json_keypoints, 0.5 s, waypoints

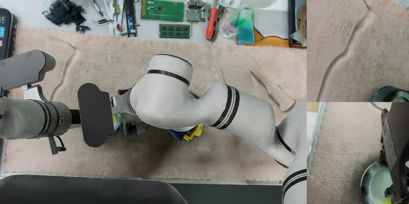R 230 -63 25, -2 9 -100, 98 22 0, 40. L 218 -1 36, 10 -43 -90, 21 -87 44, 45. Camera 140 2 864, 14 -15 -98, 3 -99 15
{"right": {"points": [232.8, -73.4, 145.0, 201.0, -69.1, 25.5, 259.3, -56.2, 25.4]}, "left": {"points": [205.9, 50.2, 143.7, 225.0, -29.4, 50.0, 211.1, 27.9, 21.4]}}

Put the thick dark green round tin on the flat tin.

{"right": {"points": [239.7, -119.2, 195.2, 207.5, -112.3, 75.9, 266.3, -98.9, 76.1]}, "left": {"points": [214.1, -6.2, 196.5, 233.3, -88.0, 105.0, 220.4, -32.7, 75.3]}}
